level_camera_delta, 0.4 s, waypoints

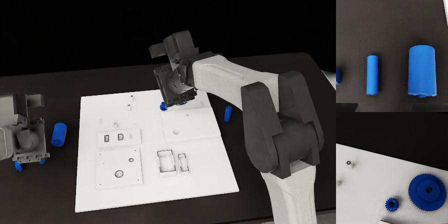R 14 632 652, -28 75 60, 91 0 41, 28. L -320 685 512, -9 76 64, 99 0 14, 10. Camera 706, 0 71 70, 100 0 0

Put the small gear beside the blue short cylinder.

R500500500500500500499 L502495498499500500518
